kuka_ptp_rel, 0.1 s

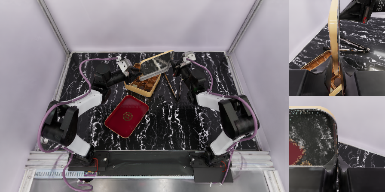R joints 19 94 45 56 -9 0, 454 -120 236, 88 46 12, 46 -89 2, 2. L joints -20 88 48 40 41 8, 379 53 244, 48 -88 0, -87 -47 -15, 13. Camera -186 22 938, 52 0 -86, 1 -100 0

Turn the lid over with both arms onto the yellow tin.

R: PTP_REL {A1 -0.03, A2 -0.14, A3 -0.04, A4 -0.27, A5 0.05, A6 0.12}
R: GRIP(0.0)
L: PTP_REL {A1 -0.13, A2 0.03, A3 -0.08, A4 0.10, A5 -0.13, A6 -0.02}
L: GRIP(0.0)
